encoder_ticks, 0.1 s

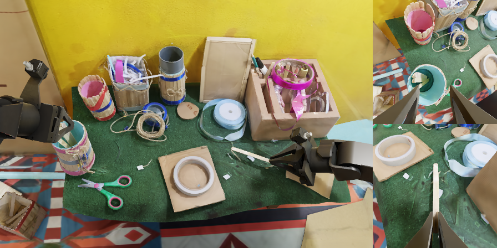R joints -36 36 39 -61 -37 53 23, 506 -197 41, 34 72 -61, 89 -45 -3, 7. L joints 51 -47 -49 80 76 0 -63, 555 279 177, 42 -38 -82, -39 -89 22, 42. Camera 184 93 738, 53 -10 -84, -10 -99 6
1639,2455,2496,1349,1622,2646,2306,7,2631,1511,1486,2961,2910,2048,1335,42

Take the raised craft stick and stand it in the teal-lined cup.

1663,2487,2475,1251,1573,2617,2346,1,2638,1523,1503,2984,2959,2053,1318,42
